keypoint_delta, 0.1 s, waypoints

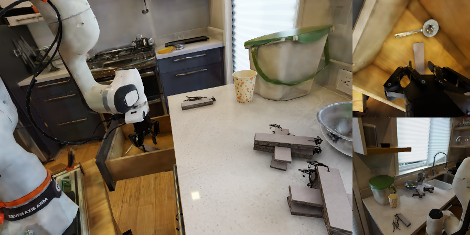R -203 496 656, 0 100 -1, 71 0 70, 59. Camera 369, -8 49 87, 99 17 0

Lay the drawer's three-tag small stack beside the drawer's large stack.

R500511503504500504497499498
